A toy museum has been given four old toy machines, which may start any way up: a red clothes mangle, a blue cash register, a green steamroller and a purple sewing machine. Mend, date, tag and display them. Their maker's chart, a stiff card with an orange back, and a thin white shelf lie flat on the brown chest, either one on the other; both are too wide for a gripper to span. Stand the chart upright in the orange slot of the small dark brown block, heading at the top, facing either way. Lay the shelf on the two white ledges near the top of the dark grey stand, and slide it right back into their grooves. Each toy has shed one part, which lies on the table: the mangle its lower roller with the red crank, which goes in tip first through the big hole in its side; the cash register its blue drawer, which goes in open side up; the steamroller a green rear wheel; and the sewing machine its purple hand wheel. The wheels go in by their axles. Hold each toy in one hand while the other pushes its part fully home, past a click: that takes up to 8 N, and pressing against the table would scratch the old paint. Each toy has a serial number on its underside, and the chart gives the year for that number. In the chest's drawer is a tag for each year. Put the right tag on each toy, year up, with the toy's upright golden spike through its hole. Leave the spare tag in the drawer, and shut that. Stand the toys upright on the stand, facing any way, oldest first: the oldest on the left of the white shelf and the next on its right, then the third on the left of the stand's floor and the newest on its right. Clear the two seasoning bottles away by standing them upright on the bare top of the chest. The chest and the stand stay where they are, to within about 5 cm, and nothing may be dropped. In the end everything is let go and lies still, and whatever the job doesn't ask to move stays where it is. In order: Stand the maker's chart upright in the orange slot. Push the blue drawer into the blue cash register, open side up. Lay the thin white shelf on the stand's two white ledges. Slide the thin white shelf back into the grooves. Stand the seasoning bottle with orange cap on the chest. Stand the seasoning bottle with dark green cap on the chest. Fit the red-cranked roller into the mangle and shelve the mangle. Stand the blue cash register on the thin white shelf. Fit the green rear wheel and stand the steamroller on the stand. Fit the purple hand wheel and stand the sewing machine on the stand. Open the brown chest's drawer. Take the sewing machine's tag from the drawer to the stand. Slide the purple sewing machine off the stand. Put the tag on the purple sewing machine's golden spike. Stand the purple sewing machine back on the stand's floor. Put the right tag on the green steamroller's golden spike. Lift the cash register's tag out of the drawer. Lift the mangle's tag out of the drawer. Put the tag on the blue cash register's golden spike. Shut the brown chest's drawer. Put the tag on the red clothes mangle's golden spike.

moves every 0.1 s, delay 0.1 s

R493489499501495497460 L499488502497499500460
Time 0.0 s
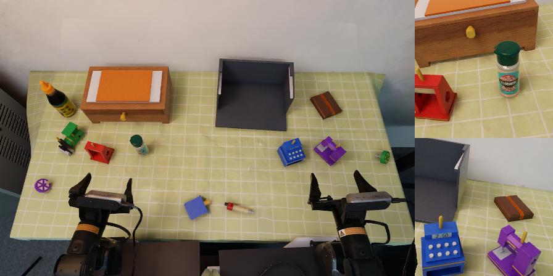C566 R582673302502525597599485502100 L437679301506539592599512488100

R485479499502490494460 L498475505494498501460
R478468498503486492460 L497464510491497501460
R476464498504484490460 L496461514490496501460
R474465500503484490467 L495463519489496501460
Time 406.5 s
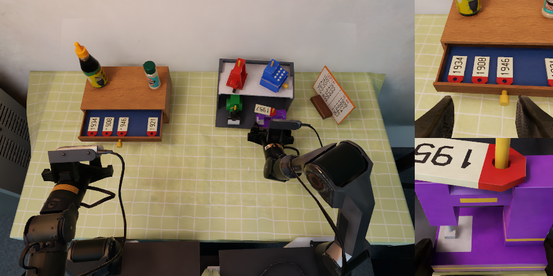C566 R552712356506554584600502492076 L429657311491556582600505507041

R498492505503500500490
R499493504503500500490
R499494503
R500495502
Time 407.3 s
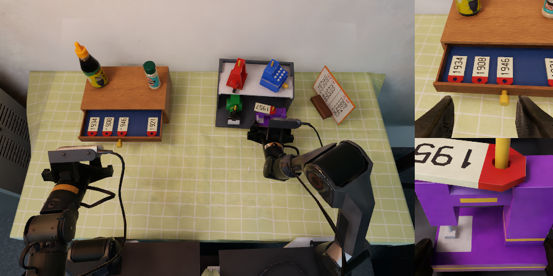C566 R551710357506553585600502492076 L429657311491556582600505507041

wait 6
R501503500
R502506500500499500490
R502508500
R501509499
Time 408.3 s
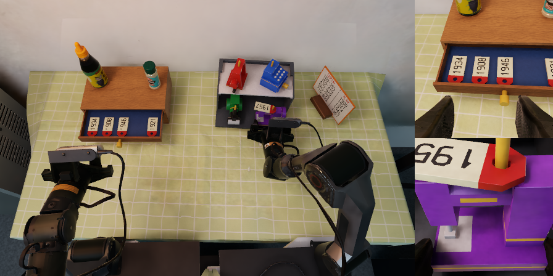C566 R551710358505551586600502493076 L429657311491556582600505507041

R502513498
R502515497
R502513497
R502510497
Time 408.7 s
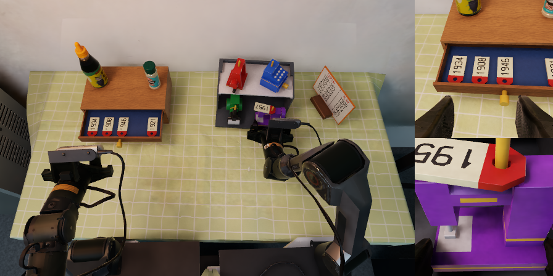C566 R551711358505551586600502493076 L429657311491556582600505507041

R502508498
R502508497
R502506498499499499520
R501505498499500499520
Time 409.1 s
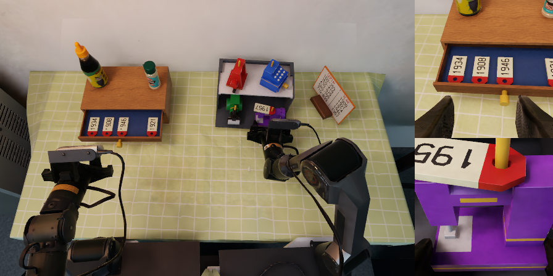C566 R551712358505551586600502493077 L429657311491556582600505507041

R501505497499500499517
R501506496
R501506496
R500504497
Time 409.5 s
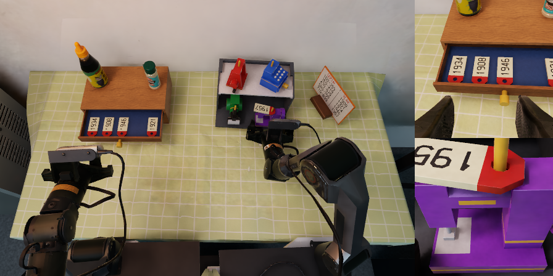C566 R551712358505550587600502494095 L429657311491556582600505507041

R500503498
R500502498
R500502499
R500502499
R501502499
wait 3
R499494490 L497508510494500499500
R499488479 L494516520488501499500
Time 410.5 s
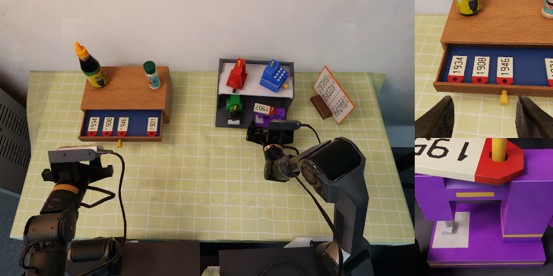C566 R552713357505551586600501494095 L429658312491557582600506507041

R505482473496502502500 L489520528485502499500
R512477474494504503500 L487521531485502498500
R520478479489506506500 L483521530487502497500
R526481484486507509500 L480521530488501497500
